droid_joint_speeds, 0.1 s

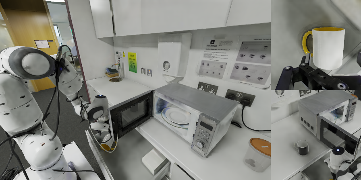R joints 8 -3 4 -165 2 159 -24, 333 68 -80, -4 -1 -100, -54 84 1, 88. Camera 44 -541 593, 66 63 -42, 68 -73 -3

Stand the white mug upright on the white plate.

[-0.01, 0.30, -0.01, 0.02, -0.03, 0.28, 0.01, 0.00]
